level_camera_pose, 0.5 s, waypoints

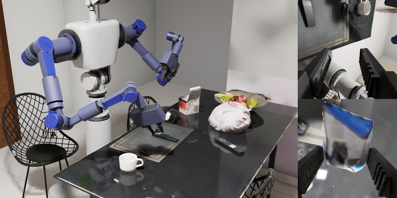R 41 713 1494, 43 88 22, 88 -35 -31, 44. L 83 561 1873, -40 70 -59, -39 -71 -59, 29. Camera 891, 0 34 94, 100 0 0
R510678623543588522588465469044 L521640718460570441461429441029

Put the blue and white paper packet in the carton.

R521659668549576543584472454038 L521640718460570441461429441030
